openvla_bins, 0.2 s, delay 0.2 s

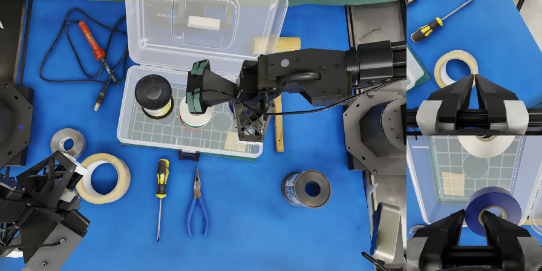R 88 -45 584, -2 18 98, 8 -98 19, 22. L -220 124 470, 20 34 92, -57 80 -17, 0. Camera 669, 5 -19 -98

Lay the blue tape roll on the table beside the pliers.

128 128 128 128 128 128 0 128 128 128 128 128 128 0
